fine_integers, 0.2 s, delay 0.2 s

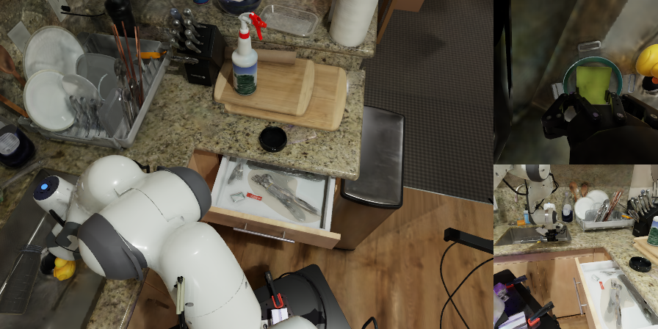R 537 318 42, -4 -2 -100, 10 99 -3, 57. Camera 48 -5 1073, 47 -18 -87, -38 -92 -1
53665,31827,4154,-1603,-31018,370,5734

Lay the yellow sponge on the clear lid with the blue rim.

54240,32615,4420,-1480,-31310,33,1758
